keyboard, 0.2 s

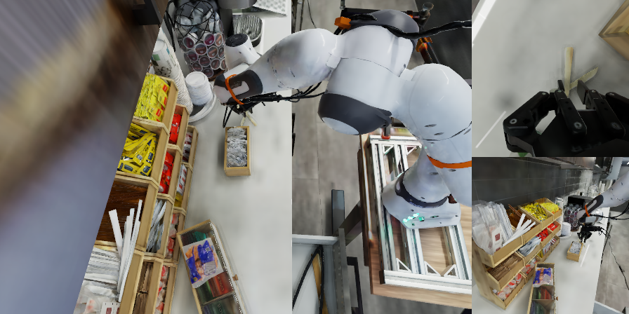R -63 903 666, 2 100 -3, -83 0 -55, 28. Camera 932, -11 88 46, 99 12 0

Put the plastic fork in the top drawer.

> f4
